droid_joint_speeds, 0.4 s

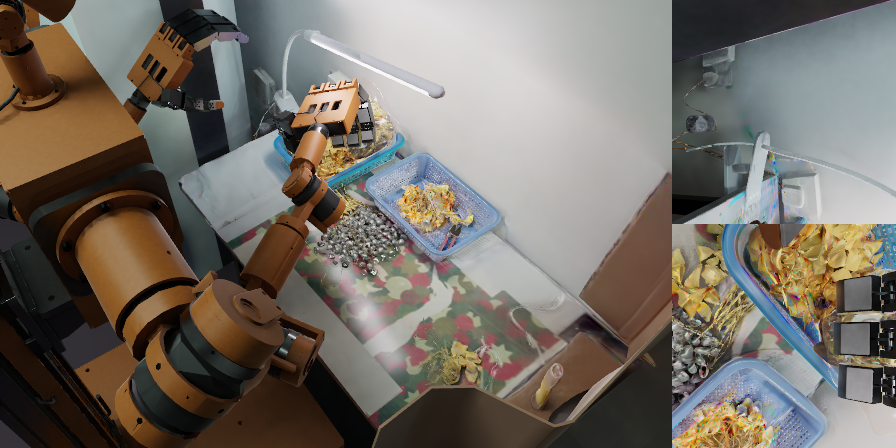R joints 126 -113 -112 -54 39 16 -62, 519 121 116, -3 -23 -97, -99 17 -1, 56, tips -131 -50 134, -156 -113 132, -134 -143 130, -112 -169 117. L joints -58 -107 -122 102 -158 -72 -25, 406 434 164, 57 2 -82, 54 75 39, 121, tips -132 38 143, -217 178 106, -192 209 104, -161 233 94. Camera -44 -709 1049, 37 53 -76, 82 -58 0

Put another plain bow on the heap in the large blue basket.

[-0.09, 0.01, 0.01, -0.32, -0.35, 0.20, 0.32, 0.47, 0.001, 0.003, 0.002, -0.014, -0.010, -0.001, -0.012, -0.010, -0.001, -0.011, -0.010, -0.001, 0.00, 0.00, 0.00, 0.00, 0.00, 0.00, 0.00, 0.00, 0.000, 0.000, 0.000, 0.000, 0.000, 0.000, 0.000, 0.000, 0.000, 0.000, 0.000, 0.000]
